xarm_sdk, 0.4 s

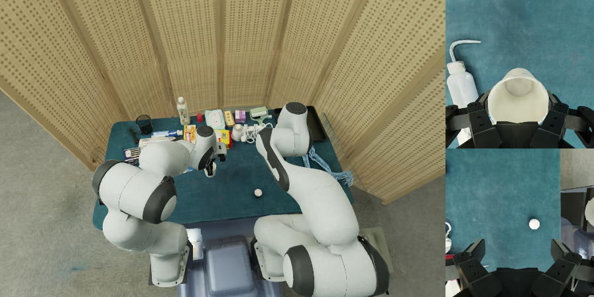R 326 -260 319, 0 1 -100, -100 5 0, 85. L 376 49 141, 0 0 -100, -100 -10 0, 64. Camera -176 -2 1228, 52 -2 -85, -4 -100 0
right.set_servo_cartesian([325.6, -259.7, 318.9, 179.9, 0.6, -92.8])
right.set_gripper_position(849)
left.set_servo_cartesian([376.4, 48.8, 141.5, -179.8, 0.1, -84.5])
left.set_gripper_position(640)

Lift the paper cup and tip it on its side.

right.set_servo_cartesian([334.2, -243.7, 305.9, 179.5, 8.6, -92.0])
left.set_servo_cartesian([377.3, 40.1, 154.4, -179.9, -8.0, -84.4])
